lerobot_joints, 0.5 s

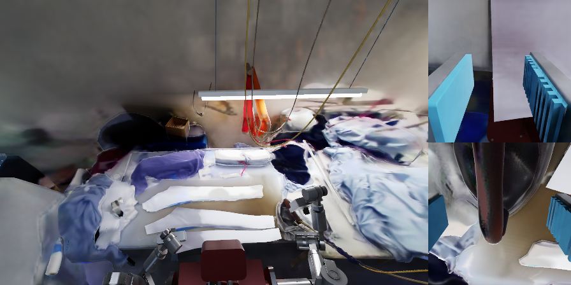R joints 149 -72 80 83 28 -128 -2, 420 -485 174, 17 3 -98, -22 98 -1, 66. L joints -93 -93 145 -127 12 125 -53, 311 239 53, 21 1 -98, 10 -99 1, 31. Camera -69 24 1249, 70 -3 -71, -4 -100 0
{"right_j1.pos": 149.2, "right_j2.pos": -71.6, "right_j3.pos": 79.7, "right_j4.pos": 82.8, "right_j5.pos": 27.8, "right_j6.pos": -128.2, "right_j7.pos": -1.8, "right_grip.pos": 89, "left_j1.pos": -93.0, "left_j2.pos": -93.4, "left_j3.pos": 144.6, "left_j4.pos": -127.3, "left_j5.pos": 12.1, "left_j6.pos": 124.7, "left_j7.pos": -53.0, "left_grip.pos": 42}

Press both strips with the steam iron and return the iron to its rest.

{"right_j1.pos": 148.5, "right_j2.pos": -70.5, "right_j3.pos": 79.8, "right_j4.pos": 81.4, "right_j5.pos": 28.0, "right_j6.pos": -125.9, "right_j7.pos": -3.4, "right_grip.pos": 90, "left_j1.pos": -92.6, "left_j2.pos": -93.2, "left_j3.pos": 144.8, "left_j4.pos": -127.3, "left_j5.pos": 12.4, "left_j6.pos": 124.4, "left_j7.pos": -53.1, "left_grip.pos": 43}
